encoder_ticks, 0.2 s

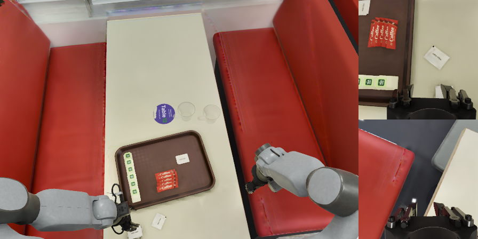R joints 72 67 -146 102 -54 34 10, 431 -280 95, 0 0 -100, -55 84 0, 35. L joints -74 -53 145 -131 -82 13 -3, 306 190 85, 17 -27 -95, -94 -32 -8, 57. Camera 61 -6 1308, 50 3 -87, 4 -100 -1
2865,2805,384,3208,1433,2434,2156,35,1201,1441,3696,558,1116,2200,2010,57

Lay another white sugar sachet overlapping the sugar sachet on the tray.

2865,2805,384,3208,1433,2434,2156,36,1171,1497,3751,542,1176,2194,2035,58
